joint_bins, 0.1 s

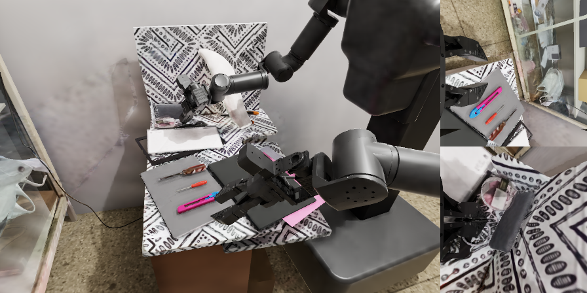R joints -27 -15 2 -63 -61 13 -71, 531 -474 83, 19 -59 -79, -95 -31 0, 4. L joints -36 53 -39 -99 69 46 8, 578 193 202, 61 -37 -70, -43 -90 9, 50. Camera 715 617 708, -26 -77 -58, -95 32 0

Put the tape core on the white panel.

128 128 128 128 128 128 128 0 128 128 128 128 128 128 128 118
